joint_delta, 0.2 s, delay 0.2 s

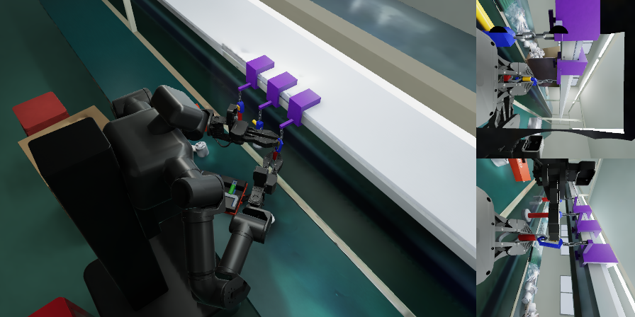R joints 28 -39 9 -135 -27 2 5, 417 -97 220, 79 61 -3, 61 -79 0, 18. L joints -5 22 -27 -136 23 33 -11, 416 -92 301, 59 -81 0, -81 -59 -1, 14. Camera -234 -789 1292, 37 54 -76, 82 -57 -1

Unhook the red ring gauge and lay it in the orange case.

R483508519494509516490482 L500500500500500500500495
